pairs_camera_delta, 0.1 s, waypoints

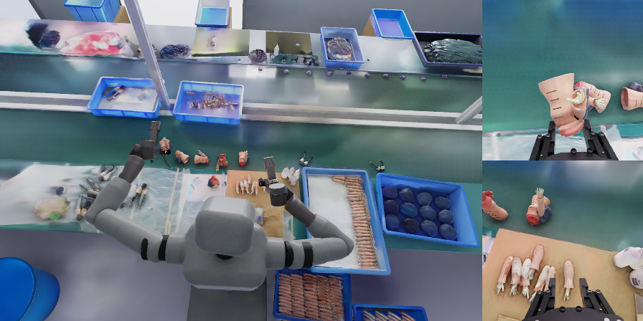R 123 96 1344, -13 -18 98, 99 -13 11, 32. L -412 -45 1419, 5 0 100, 100 4 -5, 38. Camera 1328, 2 -49 -87

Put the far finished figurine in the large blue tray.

R: position x=-6 y=-5 z=-2 rotation rx=+1.3 ry=-1.1 rz=-1.9 grip=+1 | L: position x=+24 y=+5 z=-2 rotation rx=+1.6 ry=+1.9 rz=+1.8 grip=-38
